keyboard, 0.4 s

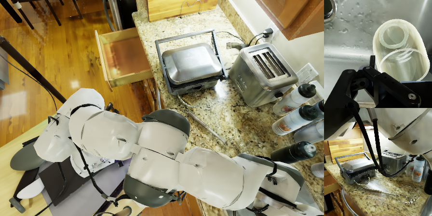R 460 842 -41, 21 97 12, -43 -2 90, 74. Camera 871, 0 90 43, 100 0 0

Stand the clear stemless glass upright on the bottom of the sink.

> f11 x40
